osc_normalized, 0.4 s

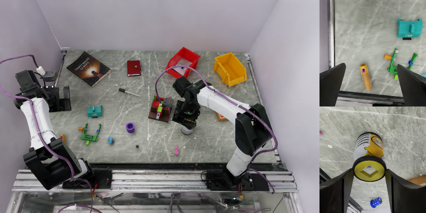R 248 -139 82, 2 12 -99, 96 -26 -2, 56. L 264 432 169, 56 6 -82, 11 -99 0, 90. Camera -200 28 953, 52 -3 -85, 0 -100 3

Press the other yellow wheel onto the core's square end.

[0.000, -0.004, -0.062, 0.007, 0.000, -0.003, 0.67, 0.000, 0.000, 0.000, 0.000, 0.000, 0.000, -0.98]
